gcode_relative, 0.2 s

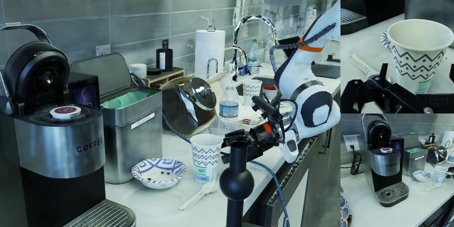R 593 41 71, 68 66 -31, 69 -72 -2, 88. Camera 165 862 486, 55 -77 -31, -81 -58 0

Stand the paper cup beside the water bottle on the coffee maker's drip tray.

G91 G1 X8.3 Y10.4 Z-0.4 A-0.1 B-0.4 C1.1 S88.1
